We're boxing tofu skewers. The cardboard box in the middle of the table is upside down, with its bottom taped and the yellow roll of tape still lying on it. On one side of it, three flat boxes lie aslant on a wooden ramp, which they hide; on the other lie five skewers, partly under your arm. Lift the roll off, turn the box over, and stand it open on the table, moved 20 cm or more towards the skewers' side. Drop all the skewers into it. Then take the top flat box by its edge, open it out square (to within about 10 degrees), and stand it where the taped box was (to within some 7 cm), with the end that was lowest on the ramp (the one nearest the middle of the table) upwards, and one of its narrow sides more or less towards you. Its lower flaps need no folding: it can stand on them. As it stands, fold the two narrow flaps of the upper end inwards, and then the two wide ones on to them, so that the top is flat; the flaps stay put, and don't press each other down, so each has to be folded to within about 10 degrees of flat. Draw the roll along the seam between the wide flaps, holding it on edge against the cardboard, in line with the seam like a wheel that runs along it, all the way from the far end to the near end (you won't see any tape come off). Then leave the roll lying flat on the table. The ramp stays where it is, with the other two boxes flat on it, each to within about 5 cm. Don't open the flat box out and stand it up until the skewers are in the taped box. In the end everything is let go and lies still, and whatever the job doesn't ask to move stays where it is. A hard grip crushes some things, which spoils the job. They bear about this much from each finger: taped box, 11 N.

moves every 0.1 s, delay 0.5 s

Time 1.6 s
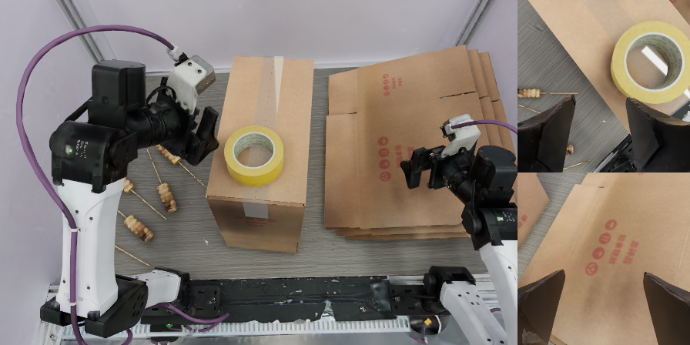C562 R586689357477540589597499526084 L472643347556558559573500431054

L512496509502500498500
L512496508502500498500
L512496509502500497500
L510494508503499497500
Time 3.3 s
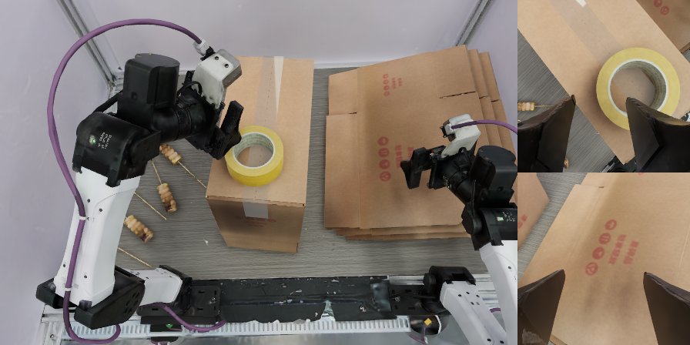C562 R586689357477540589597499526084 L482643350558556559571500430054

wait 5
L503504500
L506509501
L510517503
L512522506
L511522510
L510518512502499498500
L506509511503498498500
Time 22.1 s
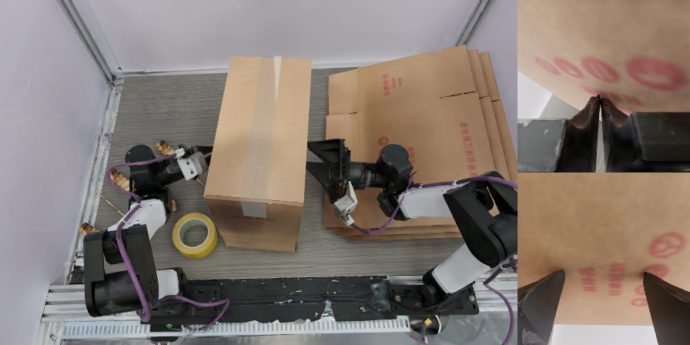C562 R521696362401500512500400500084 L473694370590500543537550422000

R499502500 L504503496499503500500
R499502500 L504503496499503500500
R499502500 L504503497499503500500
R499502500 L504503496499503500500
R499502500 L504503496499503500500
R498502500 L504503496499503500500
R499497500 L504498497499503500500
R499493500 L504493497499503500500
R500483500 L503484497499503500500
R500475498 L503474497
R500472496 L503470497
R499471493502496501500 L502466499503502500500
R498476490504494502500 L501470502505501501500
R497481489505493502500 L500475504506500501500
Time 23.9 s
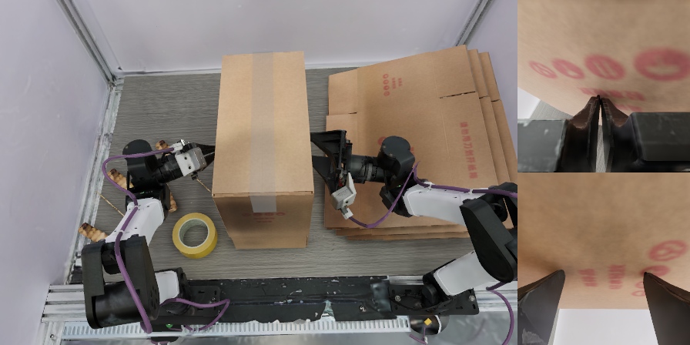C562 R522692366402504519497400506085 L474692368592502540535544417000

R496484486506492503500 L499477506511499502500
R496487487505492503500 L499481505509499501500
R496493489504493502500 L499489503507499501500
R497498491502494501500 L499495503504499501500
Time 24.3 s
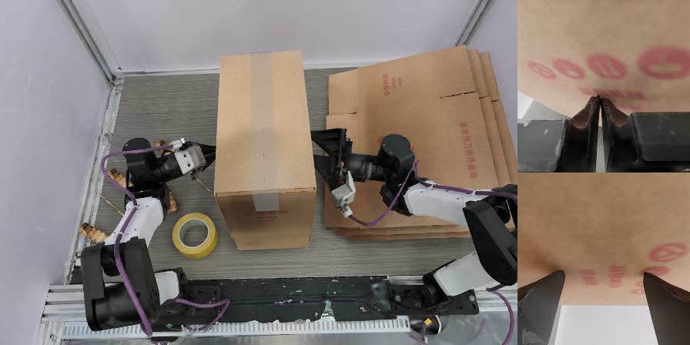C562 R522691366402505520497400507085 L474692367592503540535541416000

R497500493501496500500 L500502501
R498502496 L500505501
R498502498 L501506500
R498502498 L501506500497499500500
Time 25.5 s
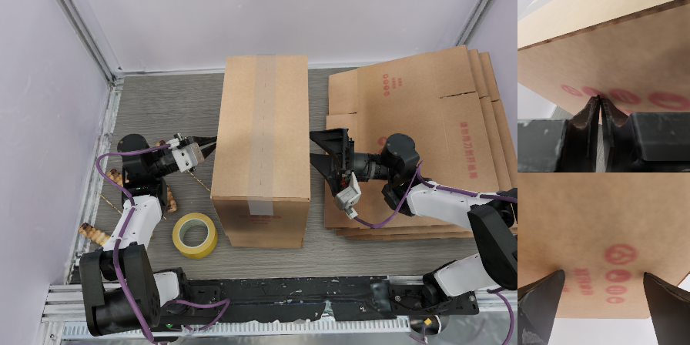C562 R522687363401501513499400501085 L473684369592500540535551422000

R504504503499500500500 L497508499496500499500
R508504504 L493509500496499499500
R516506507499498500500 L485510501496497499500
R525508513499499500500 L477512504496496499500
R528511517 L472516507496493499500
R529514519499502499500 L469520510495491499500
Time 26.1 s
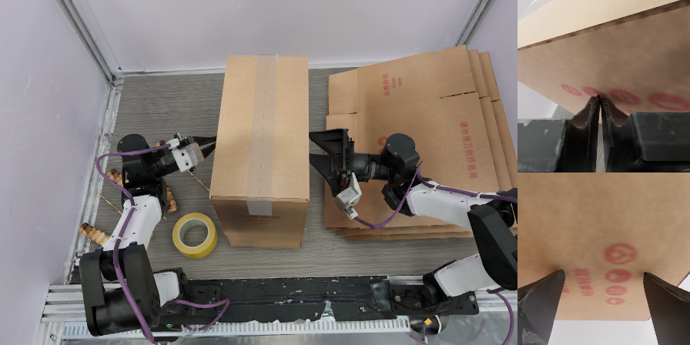C562 R522686362401501513499400501085 L473684369591499540535552422000

R520512516498503499500 L476521511494491499500
R513514513498504500500 L483525509493491498500
R508515513499505500500 L487528509494491498500
R508518515499507500500 L488530509494491498500
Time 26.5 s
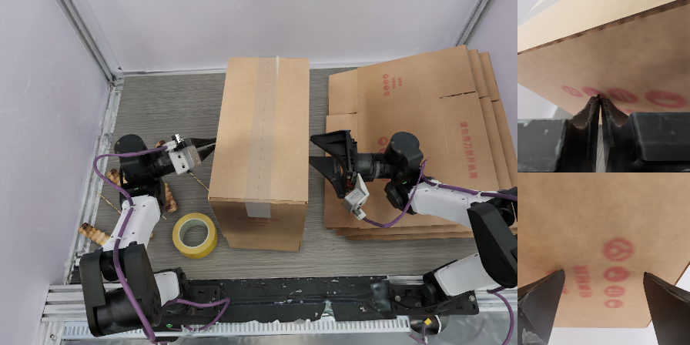C562 R523686360400500505500400500085 L473684367593499537532553421000

R508519515498508499500 L488531509492491498500
R509517514497508499500 L489526509492491498500
R509518513497509499500 L489525508493491498500
R508520513497509499500 L490528508493491498500
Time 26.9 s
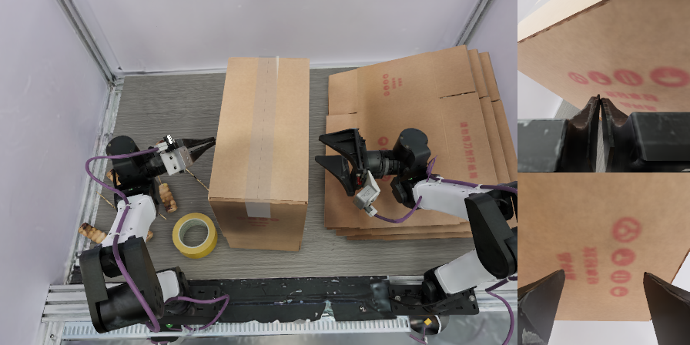C562 R528689362400500500500400501085 L468684368593499538532554422000

R508523513496509499500 L490530508492491498500
R509522513496509499500 L490527508492491498500
R510520513495509499500 L490522508493491498500
R510517511495509499500 L490520507493491498500
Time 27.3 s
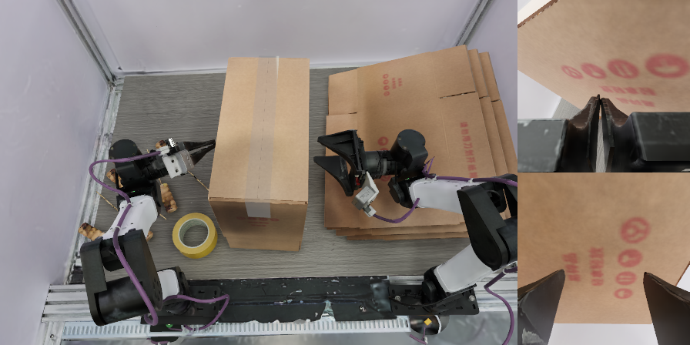C562 R528691362400500499500400499085 L468687368593499538532554422000

R510516510495509498500 L489520507492491498500
R510517510494509498500 L489520507492491498500
R510518511493509498500 L489520507491491498500
R509516510494509498500 L491519507492491498500
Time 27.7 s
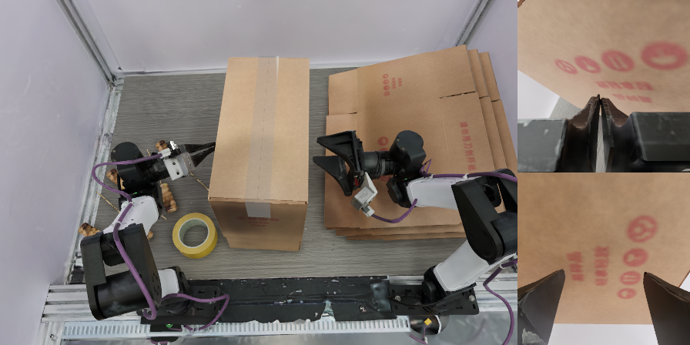C562 R527692363400499498501400497085 L468690368593499538532554422000

R507512511495508499500 L491513508494492499500
R504508509497506499500 L493507506497494499500
R502505506498503499500 L495502504499497500500
R501502503 L498500502
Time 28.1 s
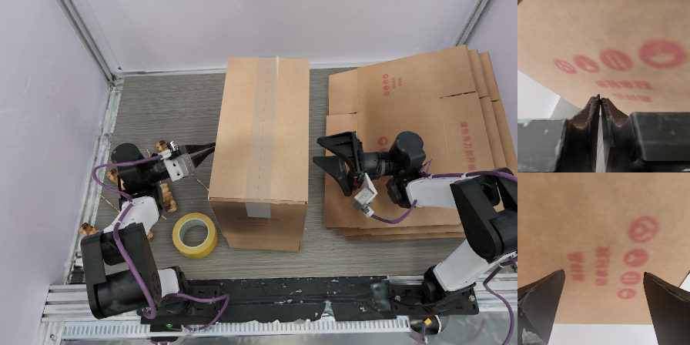C562 R527692363400499498501400496085 L468690368593499538532555423000

hold
L501498499
R499497499 L501498499
R499497499 L501498499
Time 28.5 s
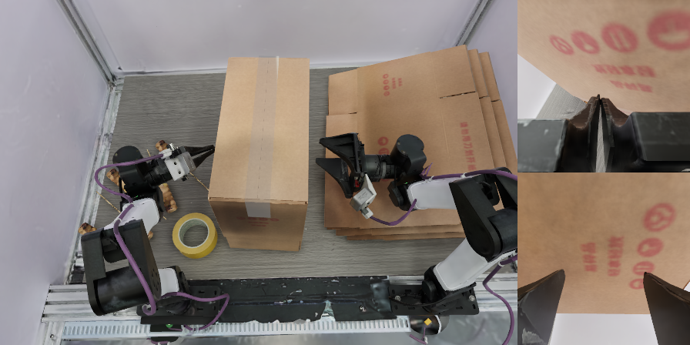C562 R529696365400500505500400501085 L466695370590500544539549422000

R499497499 L501498499
R499497499 L501498499
R499497499 L501498499
R499497499 L501498499
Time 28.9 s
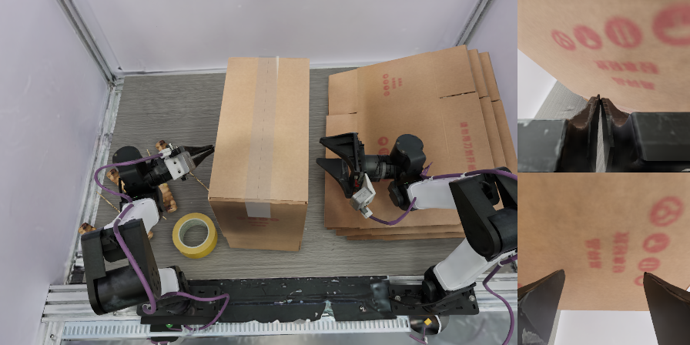C562 R530697365400501506499400503085 L466696370589500545540548422000

R499497500 L501498499
R496497499 L505498498
R492497499 L508498498
R487497498501501501500 L513498497
R484497498 L516498496
R485496498 L514499497
R486497499 L511501497
R488497501 L509502499
R487496500 L510503498
R487496500 L509502498
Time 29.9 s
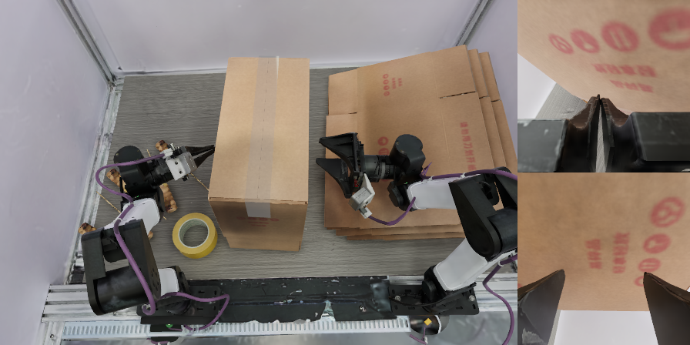C562 R529697365400501506499400502085 L467695370590500544538549422000

R487496501 L509502498499499500500
R487495502 L508502498
R488495502 L508502498
R491495502 L506501499
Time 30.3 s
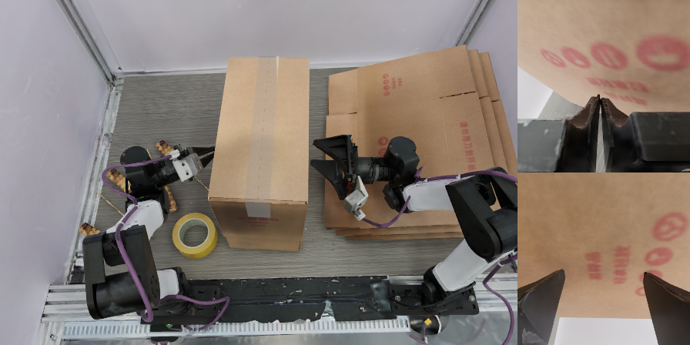C562 R526697364400502507499400502085 L471695369590500543537550422000

R493495502 L503501499
R494495501 L503501498
R494495501 L503501498
R494496501 L503501498
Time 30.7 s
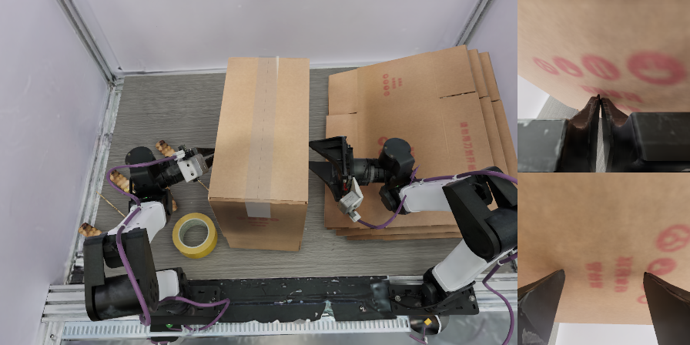C562 R523698364400502507498400503085 L473695368590500543537550421000

R494496501 L503501498
R495497499 L503501498
R496497498 L504501498
R496497496 L504501497
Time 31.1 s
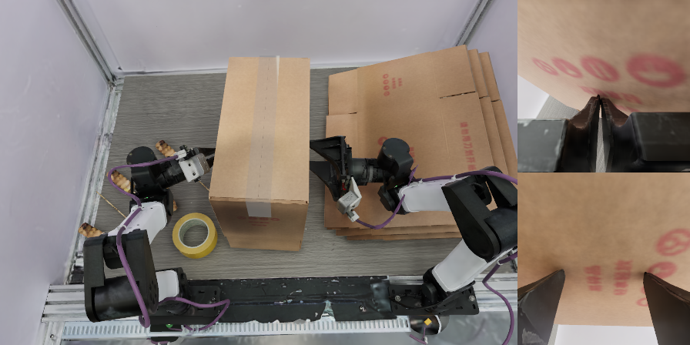C562 R523697364400502507498400502085 L474695368590501544538549422000

R496497496 L504501497
R497497496 L504501497
R497498496 L504502497
R497498496 L503502497
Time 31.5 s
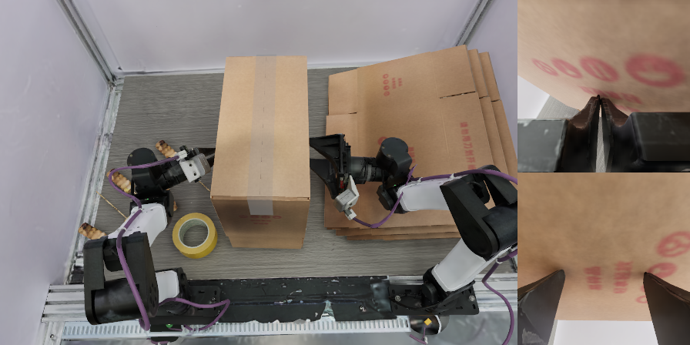C562 R522697366401501510499400502085 L473695369589501546539550423000

R497498496 L504502497
R497498496 L504502497499503499500
R497498496 L504502496499503499500
R498498496 L504502496499503499500
R498498497 L504502496498504499500
R498498497 L505502496498504499500
R498498497 L505502496498504499500
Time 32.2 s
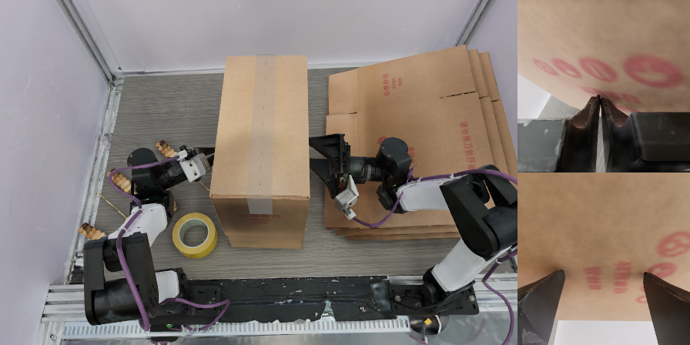C562 R522697366401501510499400503085 L473695369588500547540550423000

R499498497 L505502496498504499500
R499498497 L505502496498504499500
R499498497 L505502495498504499500
R499498497 L505502495498504499500
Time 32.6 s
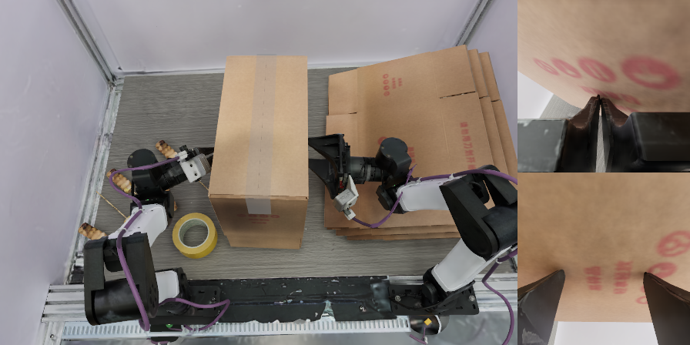C562 R522697365400501510499400503085 L473695369588500548541551424000

R499498497 L505502495498504499500
R499498497 L505502495498504499500
R499498497 L505502495498504499500
R499493498 L505497495498504499500
R499489498 L504492495498504499500
R499479497 L504483495498504499500
R500471497 L504474495498504499500
R501467496 L505470495498505499500
R501469496 L505472495498505499500
R501481496 L505484495497505499500
R501490496 L505494495495505499500
R501493496 L505497495496505499500
R501492496 L505495495497505499500
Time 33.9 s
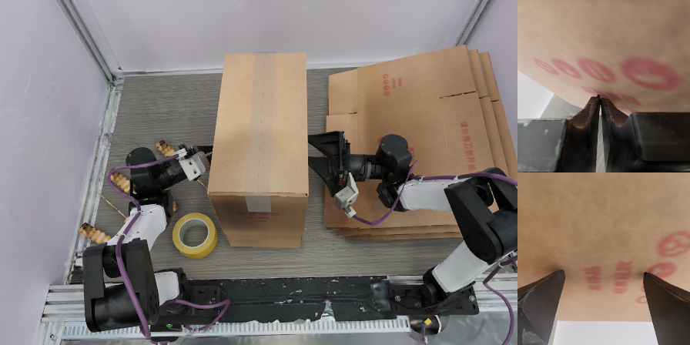C562 R521694366400501510499400503085 L473691369587500549542551425000

R501490496 L505493495499506499500
R501490496 L505492495499506499500
R501489496 L505492495500506499500
R501489496 L505492496500506499500
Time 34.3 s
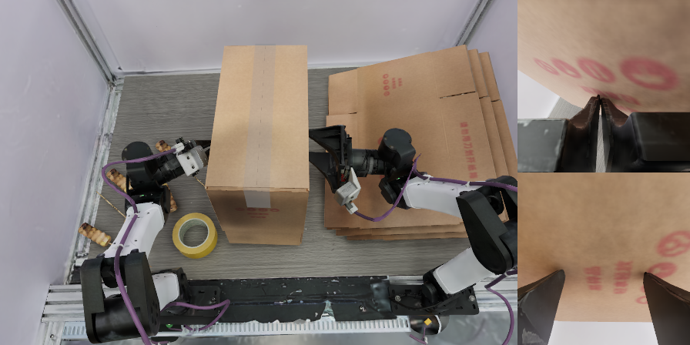C562 R521689366400501510499400503085 L473687370587500549542551425000

R501489496 L505492495500506499500
R501489496 L505492495500506499500
R501489496 L505492495500506499500
R501489496 L505492495500506499500
R501489496 L505492495500506499500
R501484497500499501500 L506487496500506499500
R502479497497499501500 L507482497500506499500
R504467499490499502500 L511470498500506499500
R506458501484499502500 L514461499500506499500
R508455502479499503500 L516459498499507499500
R509457503475499503500 L518462496498509499500
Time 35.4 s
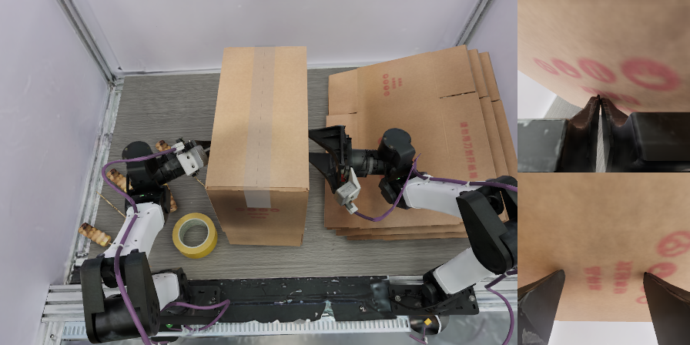C562 R521690366400502510499400504085 L473688369587501549542550424000

R509468501471498502500 L519475494496513499500
R509477501470498502500 L519485493494516499500
R510483500469498502500 L519491492494519500500
R510485500469499502500 L520493490494522500500
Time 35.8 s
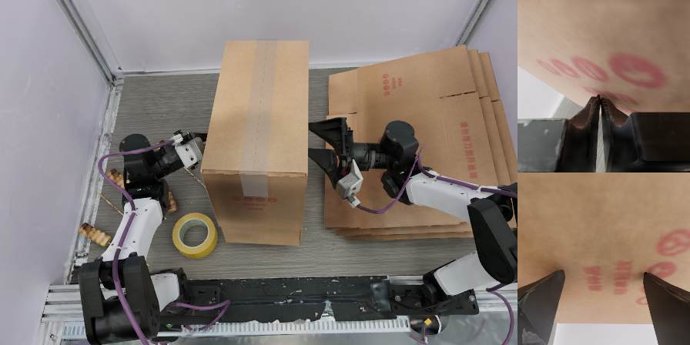C562 R522683367401501510500401514085 L473681372587500550543551426000

R510486500470499502500 L519492487494523499500
R510486501470499502500 L519491486495523498500
R508490502470500502500 L517493485492521496500
R507494504470500502500 L516494484488519495500
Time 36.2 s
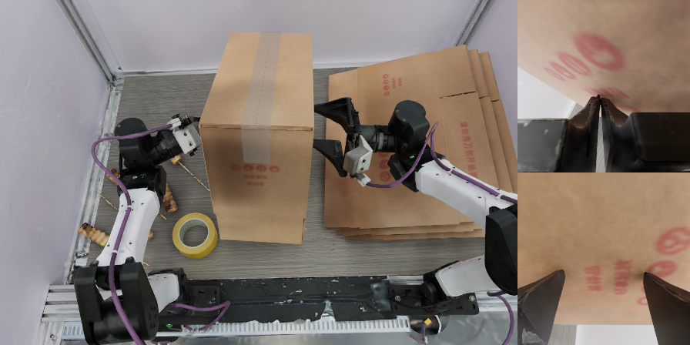C562 R523673369400501509502407538085 L474672375587499549542552426000

R506498507470502502500 L514494484486516494500
R505501509469502502500 L513492486486515494500
R504504511468503501500 L512492486485514494500
R504506512467504501500 L512491487485514493500
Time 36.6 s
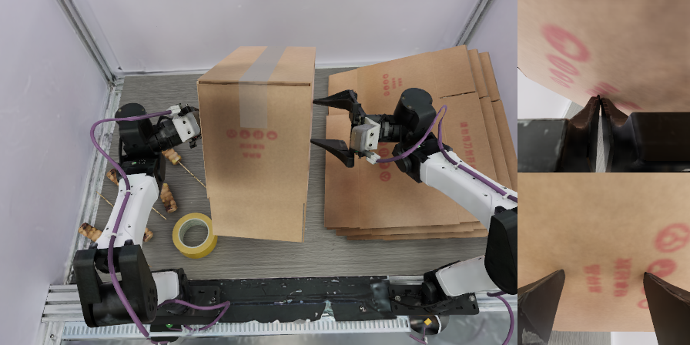C562 R524670369400501507503422562085 L476671377591501542536548420000

R504507512467504501500 L512489487485514493500
R504509512466504500500 L511488487485514493500
R504511513466504500500 L511484488487514493500
R504512513465504500500 L511482488487514493500
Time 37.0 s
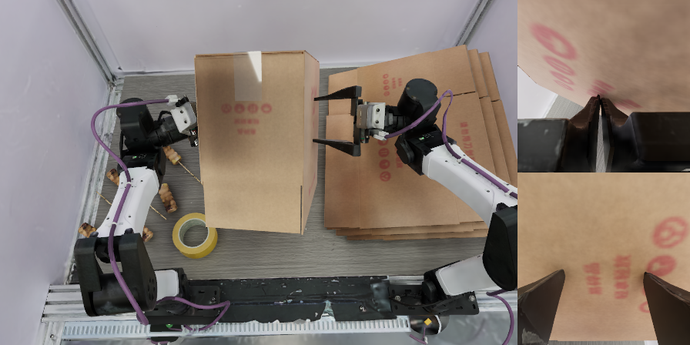C562 R525668370400500504503440580085 L477673378592502539536535414000

R504517514464503500500 L510483487486513493500
R503518514463503501500 L509483488486512492500
R500520516463501502500 L506484490484510492500
R498519518464500503500 L505485492482509491500
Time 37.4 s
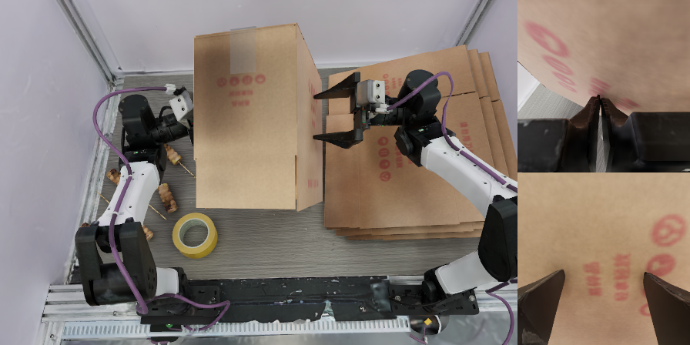C562 R525666371400500504504463593085 L477675380592503539538516409000

R496517520466499504500 L503485494482508490500
R494514520467499504500 L503486494480507489500
R493511520468499505500 L503487494480506489500
R493507520470498505500 L503488495480505489500
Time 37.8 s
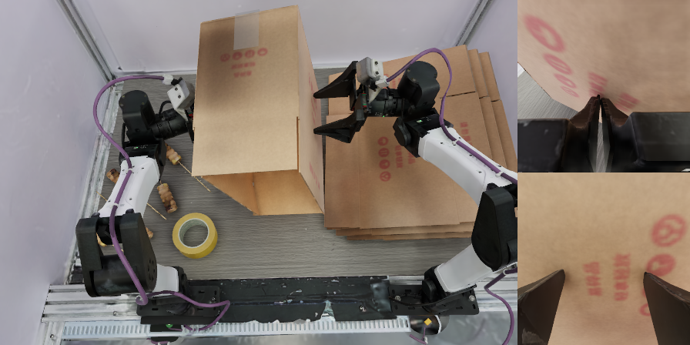C562 R525667374400499505505486599085 L477676380592503538538500408000

R492505521470498506500 L503489496480505488500
R492505522470499506500 L502490498479504488500
R491506522469499506500 L502491499479503487500
R490505522469499506500 L501492499478502487500
